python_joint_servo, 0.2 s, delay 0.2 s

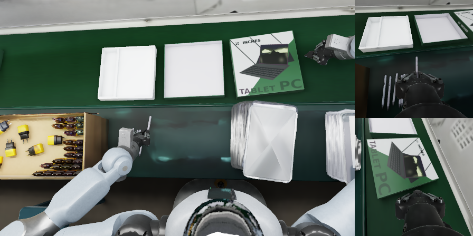R joints -149 -42 94 53 43 2 -51, 657 -354 67, 31 36 -88, 94 -23 24, 0. L joints 131 -10 -68 -134 -95 28 -33, 347 303 54, 51 -11 -85, -16 -99 3, 7. Camera 135 5 1192, 23 15 -96, 3 -99 -14
right.servo_j([-2.607, -0.725, 1.635, 0.933, 0.748, 0.028, -0.890])
right.gripper.move(0.000)
left.servo_j([2.280, -0.178, -1.194, -2.344, -1.655, 0.490, -0.582])
left.gripper.move(0.007)

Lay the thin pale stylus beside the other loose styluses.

left.servo_j([2.409, -0.251, -1.276, -2.363, -1.556, 0.485, -0.513])
left.gripper.move(0.000)
